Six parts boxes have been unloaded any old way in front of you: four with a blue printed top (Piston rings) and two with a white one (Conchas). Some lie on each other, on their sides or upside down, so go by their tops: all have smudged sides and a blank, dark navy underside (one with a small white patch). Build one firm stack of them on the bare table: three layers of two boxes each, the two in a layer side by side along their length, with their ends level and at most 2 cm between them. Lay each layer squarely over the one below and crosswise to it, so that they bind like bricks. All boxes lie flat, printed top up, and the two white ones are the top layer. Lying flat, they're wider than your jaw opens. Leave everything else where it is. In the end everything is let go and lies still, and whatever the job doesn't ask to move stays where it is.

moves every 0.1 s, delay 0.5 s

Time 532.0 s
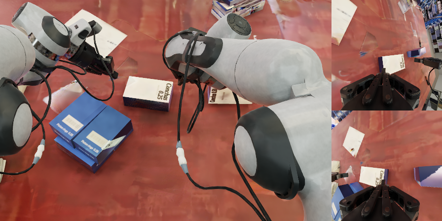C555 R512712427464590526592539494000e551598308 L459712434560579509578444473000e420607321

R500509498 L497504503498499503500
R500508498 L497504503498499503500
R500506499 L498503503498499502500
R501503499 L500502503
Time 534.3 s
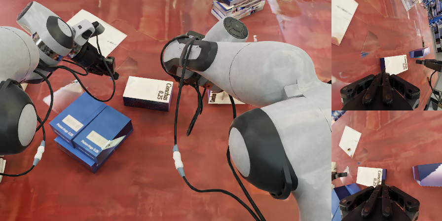C555 R513715427466591526593537492000e550599308 L459715436558581507580445474000e420610323

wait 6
R499514501 L500515500
R499528501 L500529500
R500542504 L500544502
R501552510 L501554506
R501544512 L501544508
R496536516 L505535511503501500500
R491527519 L509526513504501499500
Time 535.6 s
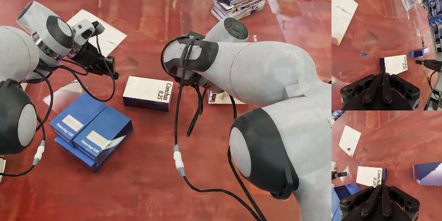C555 R513717425466591525592537491000e550600309 L459716436558581506580445474000e420611323

R485517521503500502500 L513517512504501499500
R481512521503500502500 L517513510504501499500
R475508520503500502500 L523508506504501498500
R471505519503500503500 L528506504504501498500
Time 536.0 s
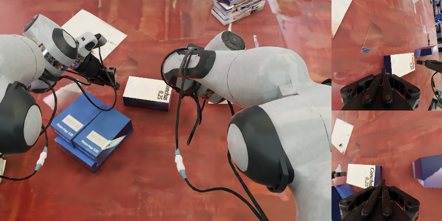C555 R514728424468592523593535490000e550603312 L459728434557582504580445477000e420615326

R465503517503500504500 L532504501503501497500
R462502515503501504500 L535504498502501497500
R467493514503501504500 L531495497502500496500
R468484514503501504500 L530485498502500496500
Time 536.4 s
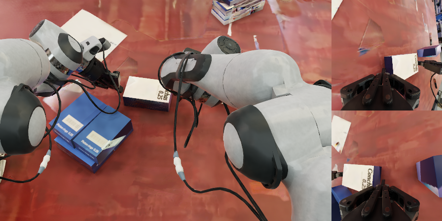C555 R511732425467591523593536491000e549606314 L463732435558582504580445476000e421618327

R467462512502501504500 L528463495501501496500
R466442509502501504500 L527442492501501496500
R463427501501502503500 L523428485500503496500
R463440497501501503500 L523442481499503497500
